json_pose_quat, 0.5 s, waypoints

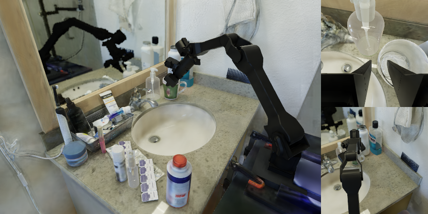R 552 -222 102, 61 3 -79, 15 -99 7, 30. Camera 63 551 496, 50 -71 -51, -82 -57 0
{"arm": {"position": [0.552, -0.222, 0.102], "rotation": [0.010, 0.942, 0.082, 0.326], "gripper": 0.030}}

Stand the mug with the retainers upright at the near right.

{"arm": {"position": [0.557, -0.222, 0.096], "rotation": [0.010, 0.943, 0.075, 0.324], "gripper": 0.000}}
